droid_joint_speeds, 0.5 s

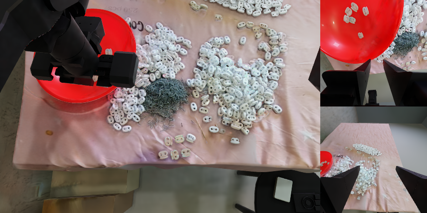R joints 1 69 75 -44 0 0, 352 -223 286, 78 1 -63, 2 -100 0, 86. L joints -8 113 101 -81 1 -1, 360 181 123, -4 -1 -100, -11 -99 1, 29. Camera 185 18 555, 27 7 -96, 2 -100 -7

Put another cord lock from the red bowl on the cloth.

[0.00, 0.00, 0.00, 0.00, 0.00, 0.00, 0.00, 0.25, 0.47, 0.23, 0.20, 0.00, -0.35, 0.65]
